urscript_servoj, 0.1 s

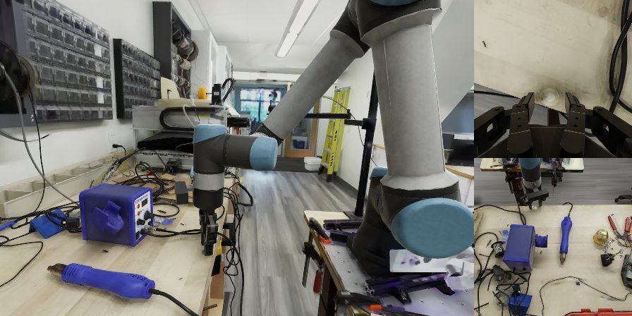R joints -194 -75 129 -144 -90 -34, 460 26 26, 0 0 -100, 34 -94 0, 40. Camera 369 570 362, 4 -98 -19, -100 -5 4
servoj([-3.3788, -1.3057, 2.2524, -2.5177, -1.5725, -0.5884])
rq_move(134)

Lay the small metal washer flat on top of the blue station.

servoj([-3.3794, -1.2875, 2.2545, -2.5337, -1.5723, -0.5880])
